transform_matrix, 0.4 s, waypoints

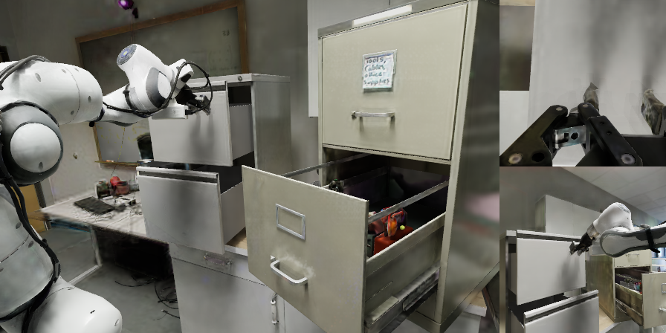R 613 158 553, 87 9 -48, -9 100 2, 50. Camera -171 -562 602, 80 54 -24, 55 -83 -6
matrix: -0.482 -0.093 0.871 0.613 -0.032 0.996 0.089 0.158 -0.876 0.015 -0.482 0.553; gripper: 0.050

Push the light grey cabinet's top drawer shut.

matrix: -0.469 -0.109 0.876 0.704 -0.052 0.994 0.095 0.168 -0.881 -0.001 -0.472 0.559
